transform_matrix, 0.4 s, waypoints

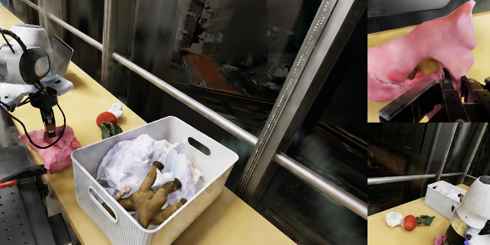R 409 318 44, 10 0 -100, 5 100 0, 14. Camera 299 -412 538, 61 63 -48, 78 -59 22
matrix: -0.994 0.050 0.096 0.409 0.050 0.999 -0.002 0.318 -0.096 0.003 -0.995 0.044; gripper: 0.014

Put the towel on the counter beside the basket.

matrix: -0.994 0.034 0.105 0.421 0.034 0.999 -0.006 0.325 -0.105 -0.002 -0.994 0.038; gripper: 0.030
